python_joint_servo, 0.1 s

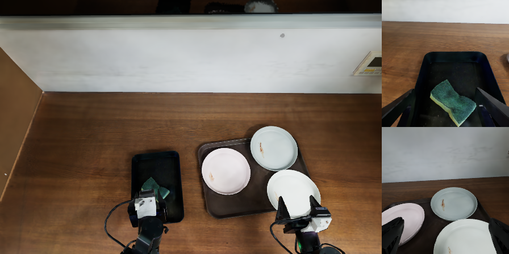R joints -1 -1 0 -6 -4 7, 244 -237 174, 99 5 -9, 4 -100 -9, 93. L joints -28 39 8 3 -36 -14, 261 219 131, 91 18 -38, 18 -98 -4, 67. Camera 75 59 933, 48 3 -88, 2 -100 -2
right.servo_j([-0.014, -0.011, -0.007, -0.099, -0.062, 0.119])
right.gripper.move(0.093)
left.servo_j([-0.496, 0.678, 0.147, 0.061, -0.629, -0.239])
left.gripper.move(0.067)

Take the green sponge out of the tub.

left.servo_j([-0.561, 0.953, 0.332, -0.076, -0.845, -0.604])
left.gripper.move(0.066)
